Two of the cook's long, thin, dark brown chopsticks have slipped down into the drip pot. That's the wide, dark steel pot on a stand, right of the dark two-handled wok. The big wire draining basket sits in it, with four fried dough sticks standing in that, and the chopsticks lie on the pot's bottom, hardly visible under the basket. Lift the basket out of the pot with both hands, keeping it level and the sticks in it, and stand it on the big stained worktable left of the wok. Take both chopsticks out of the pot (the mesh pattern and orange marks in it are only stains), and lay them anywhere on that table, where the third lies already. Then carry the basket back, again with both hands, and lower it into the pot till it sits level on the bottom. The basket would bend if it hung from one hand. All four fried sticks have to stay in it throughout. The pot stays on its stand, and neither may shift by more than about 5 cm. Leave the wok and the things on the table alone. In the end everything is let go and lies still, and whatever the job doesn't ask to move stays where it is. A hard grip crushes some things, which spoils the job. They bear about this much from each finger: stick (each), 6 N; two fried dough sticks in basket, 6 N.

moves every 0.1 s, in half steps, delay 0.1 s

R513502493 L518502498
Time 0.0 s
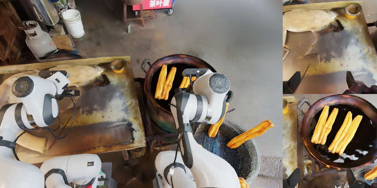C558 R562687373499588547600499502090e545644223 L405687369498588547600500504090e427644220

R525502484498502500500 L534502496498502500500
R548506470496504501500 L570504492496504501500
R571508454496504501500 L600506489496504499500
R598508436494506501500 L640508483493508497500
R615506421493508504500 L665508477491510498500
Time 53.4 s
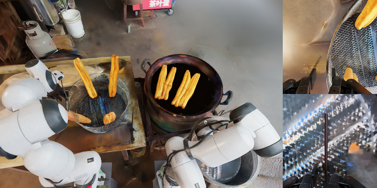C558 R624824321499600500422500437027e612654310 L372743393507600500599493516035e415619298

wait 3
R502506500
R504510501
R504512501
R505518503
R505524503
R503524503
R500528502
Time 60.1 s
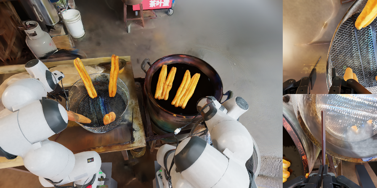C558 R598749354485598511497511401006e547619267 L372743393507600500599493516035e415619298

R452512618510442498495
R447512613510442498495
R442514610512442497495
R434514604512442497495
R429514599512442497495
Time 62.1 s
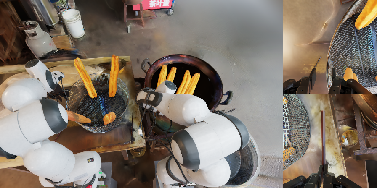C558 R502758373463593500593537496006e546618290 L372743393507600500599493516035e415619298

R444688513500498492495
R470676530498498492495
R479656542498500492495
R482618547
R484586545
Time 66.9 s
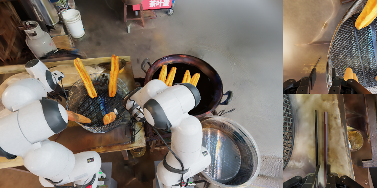C558 R491792374466594500594534498016e528630323 L372743393507600500599493516035e415619298

R536406498
R547370505
R554342512
R549326540501498498519
R542324564503496493519
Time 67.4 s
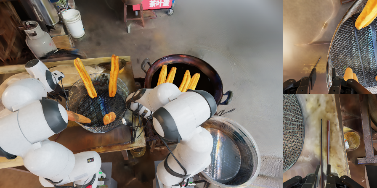C558 R496774377467594500594533499017e536622309 L372743393507600500599493516035e415619298

R527338596505494486517
R517356621508490480500
R495378645507488476500
R483394660506486472500
R444442637504488472500
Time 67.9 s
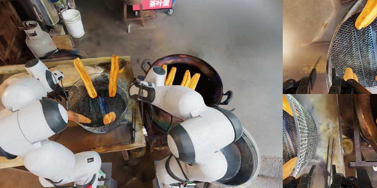C558 R498743392474597504596525507035e544618293 L372743393507600500599493516035e415619298

R410490614504490474500
R397538576501492477500
R398566547498494482500
R424566535499496486500
R449552535500498490500
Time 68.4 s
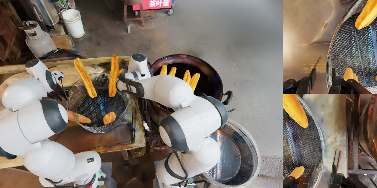C558 R482738403486599505598514514035e539620303 L372743393507600500599493516035e415619298

R478534536502500491500
R493520539503502493500
R501514537503502495500
R502514534503502495500
R504516532
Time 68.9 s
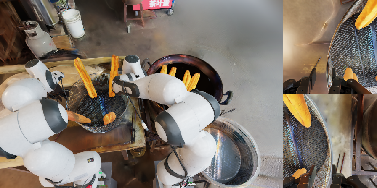C558 R477741404487599504598512516035e536621308 L372743393507600500599493516035e415619298

R504516532
R503516530
R502514524
R502510516
R504504509
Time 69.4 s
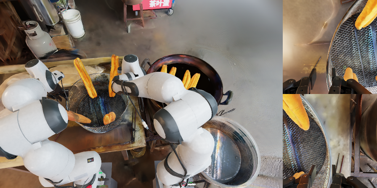C558 R477743407489599505598510515035e535622310 L372743393507600500599493516035e415619298

R502498501
R503494497
R503494495
R503494493
R503494493
R503494493
R503494493
R503496493
R503496493
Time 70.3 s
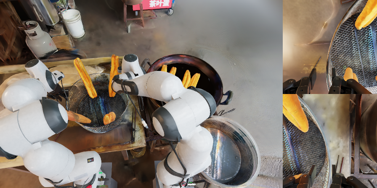C558 R477743409489599505598510515035e535623312 L372743393507600500599493516035e415619298

R504498493
R504500491
R504502491
R503502493
hold
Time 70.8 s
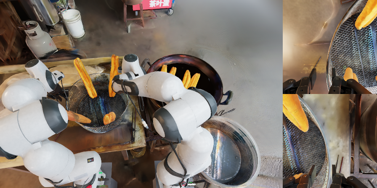C558 R477743408490599505598510515035e535623311 L372743393507600500599493516035e415619298

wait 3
R500512502 L504512501
R502526501 L509524502
R503536503 L509536502
R501542506 L506548501
R498536511 L502544501
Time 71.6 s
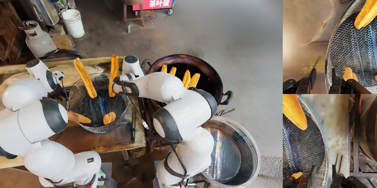C558 R478745406490599505598509515035e535623311 L373744393507600500599493515035e415619299

R495528514 L501538504
R494522516 L499528506
R494516516 L500520508
R494514516 L502516508
R495514514 L502516508
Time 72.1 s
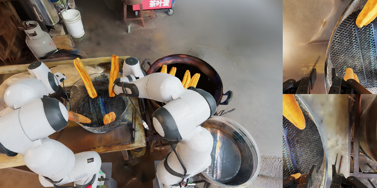C558 R479747406490599505599509514035e535623312 L373747392507600499599494515035e414620300

R495510512500498500465 L501516506502498500465
R494506510500498500465 L503512503500498498465
R496500507500498500468 L503508503500498498466
R497496505500498500485 L505502503501498498480
R499496502500500502494 L499498502502500500493
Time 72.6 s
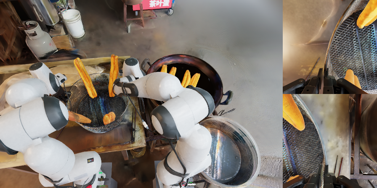C558 R478749407490599505598509515007e534624314 L373750393506600499598494516007e414620302

R499496502500500502494 L499498502502502500493
R499496502500500502494 L499498502502502500493
R499496502
R499496502
R499496502
R499496502
R499496502
R499496502
R499496502
R499496502
R499496502
R499496502
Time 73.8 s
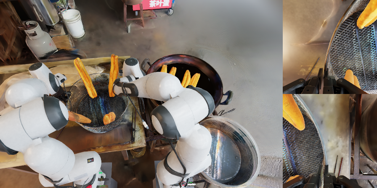C558 R478750407490599505598509515007e534624313 L373750393507600500598493517007e414620301

R499496502
R499496502
R499496502
R499482502 L500484502
R500466502 L501470504
R502436501 L505438503
R507406503 L507408503
R521364495 L522366499
R536332487500504500494 L538334489
R572316475 L572316481496504501493
R601314466500506502494 L601310474496504501493
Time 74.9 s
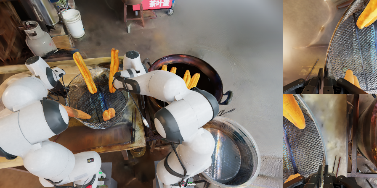C558 R481736410490599505598509515007e537622308 L375737397508600502599492515007e416619296

R638342457500508502494 L637336471495506503493
R661374449499510502494 L659366470493506506493
R677418441499512502494 L676408470493508506493
R682450436499514504494 L683440473491510506493
R683472432499516504494 L683462473493512506493
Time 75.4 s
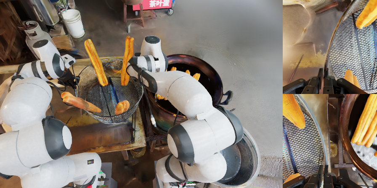C558 R508712407491599506599508511007e546617290 L401714398509600503599491510007e422617283

R683482430501518504494 L683474473493512506493
R680482428501518504494 L683476473493512504493
R679478431502518501494 L681476475495512503493
R679474433504518501494 L682474479495514503493
R678472435504518499494 L684472487497514503493
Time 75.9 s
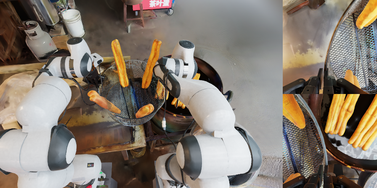C558 R544712398490599505600510502007e551617278 L437712399508600501600492501007e426617282

R678472437504520499494 L684472495497516503493
R677474439504522499494 L686474503495516503493
R675476440504522499494 L687476509495518503493
R675478442504522499494 L686478513493518504493
R672478445504522499494 L687480515493518504492
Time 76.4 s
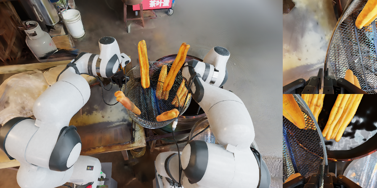C558 R579711387491599506599510491007e554618270 L473711399509600501599491490007e430617287

R668476448504522499494 L685478516493516506493
R667474450502522500494 L682478514494516510492
R665474452502520500494 L682476512495514512493
R665476449500520500494 L682476504495514512493
R664480445498518500494 L682478498495512512493
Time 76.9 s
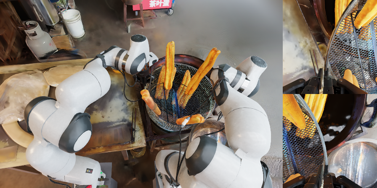C558 R613710375492599510597510478007e555618269 L510710402511599500596489476007e437621303

R661480435498518500494 L681480484495512512493
R659482425496518501494 L679480474496512511493
R652482412498518500494 L673478459497512513493
R646482404498518500494 L667476450499512513493
R635482394499518502494 L657474436499510513493
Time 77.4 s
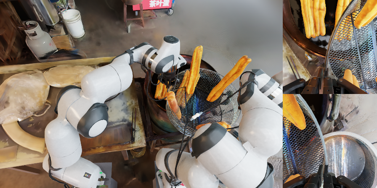C558 R645709359494599510594509467007e559618275 L546710397511599497593488465007e449631318

R625482388499516504494 L647474426501510512493
R615482380501516504494 L636476414501508512493
R608482376501514504494 L627476404503506512493
R596482368501514504494 L614476393503506512493
R589482364501514504494 L606476384503504512493
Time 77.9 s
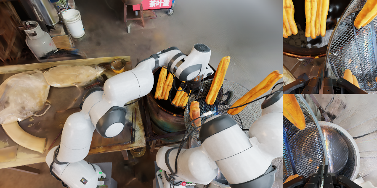C558 R670709332496599510591507458007e564618280 L575710380510599494589488456007e465642322

R576484369501512506494 L590476384505504511493
R565484378503510505494 L576478385505502511493
R550484400503508505494 L556478400504500509493
R538484417501506504494 L541480412504498509493
R524484447501504504494 L524480435504496509493
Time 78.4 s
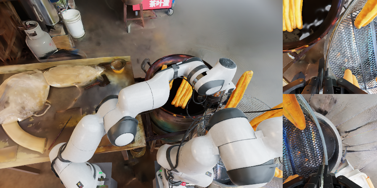C558 R685709303497599510587508452007e569619286 L594710358509599493586489450007e476648317

R515484468503504503494 L511478452506494509493
R504484493503502505494 L500476475506494509493
R498484509505502505494 L493476487508492508493
R494484518505502505494 L489476496508492508493
R492484520505502505494 L487476499508492508493
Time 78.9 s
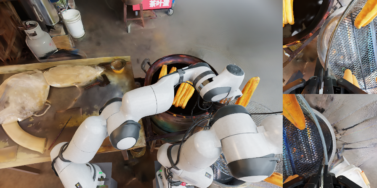C558 R689709294497600509587507451007e572620289 L598710350509599492585488449007e479650315

R492484518505502503494 L487476499508492508493
R492482518505502503494 L487476499508494508493
R493484514 L489480496506494509493
R495488512 L491486496504496507493
R496492509 L495496495
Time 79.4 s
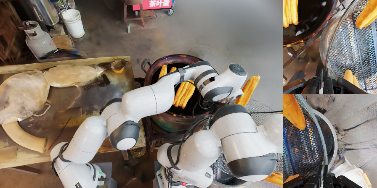C558 R688707296495599510587509452007e572621289 L597707351507600495587492451007e479650314

R497498507 L499504496
R497500507 L501508498
R497500505 L501508498
R499500504 L501506498
R499500504 L501504496
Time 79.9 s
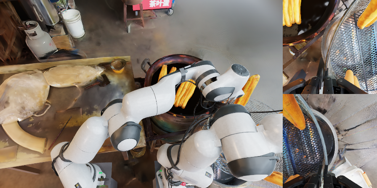C558 R688707296495599511587509451007e572621289 L596707351505600496587494452007e480650314

R499500504 L501500496
R499500504 L501498496
R499500504 L501498496
R499518504 L501516496
R499538504 L501534496
R499572504 L501568496
R501600506 L503598497
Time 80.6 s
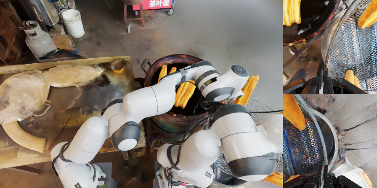C558 R688708296496599511587509451007e573621290 L596709351504600496587494452007e481651314

R499632506 L501628496
R499654504 L499646494
R497666503 L496656491
R496672501499496504494 L495658487
R494670499499496504494 L493656487
